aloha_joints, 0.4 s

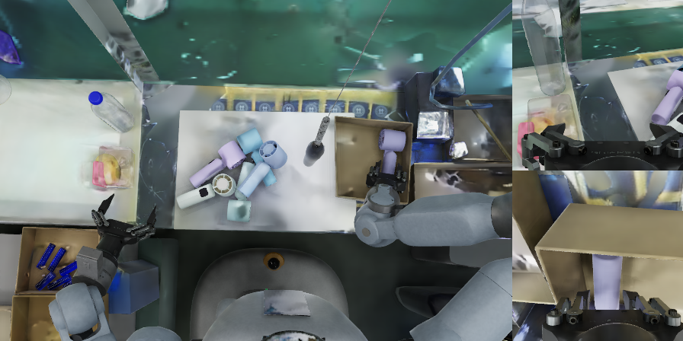R joints 44 50 -122 124 -52 -28 -63, 412 -284 30, 56 -29 -78, 17 96 -23, 41. L joints 109 -80 -73 -135 -13 35 44, 298 340 113, 78 -19 -60, -24 -97 0, 103. Camera 208 42 1285, 14 1 -99, 3 -100 -1
[1.902, -1.402, -1.283, -2.354, -0.235, 0.610, 0.765, 1.00, 0.759, 0.875, -2.138, 2.171, -0.906, -0.485, -1.094, 0.40]

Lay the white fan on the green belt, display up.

[1.902, -1.402, -1.283, -2.354, -0.235, 0.610, 0.765, 1.00, 0.779, 0.806, -2.093, 2.218, -0.936, -0.426, -1.143, 0.43]
